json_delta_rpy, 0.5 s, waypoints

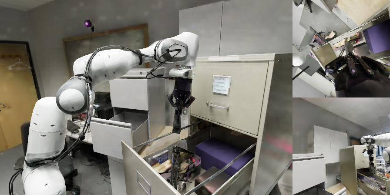R 470 -326 520, -9 10 -99, 67 -73 -14, 10. Camera -150 -576 768, 80 55 -25, 56 -83 -4

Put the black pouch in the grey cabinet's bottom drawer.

{"arm": {"position": {"x": 23.0, "y": 122.2, "z": -1.7}, "rotation": {"roll": 0.2, "pitch": 0.2, "yaw": 40.1}, "grip": 0.00}}
